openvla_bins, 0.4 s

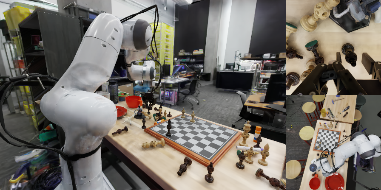R 44 97 1036, 0 97 22, -66 -17 73, 41. Camera 391, 0 -97 -24

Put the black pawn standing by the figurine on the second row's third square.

128 129 128 128 128 128 126
